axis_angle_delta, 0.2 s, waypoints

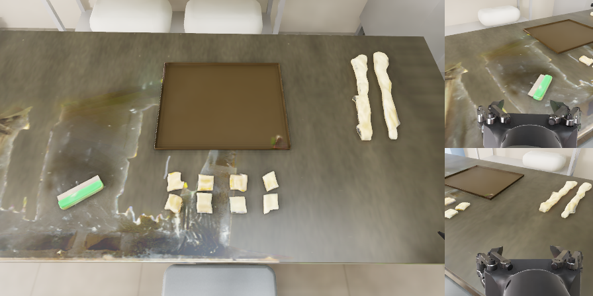R 302 -569 149, 71 38 -60, 50 -87 3, 89. L 291 576 153, 71 -39 -59, -48 -88 0, 89. Camera 143 9 843, 47 -1 -88, 0 -100 1

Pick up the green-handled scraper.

left position: 0.2 -0.1 -0.1; rotation: 0.38 0.84 -0.38 1.1
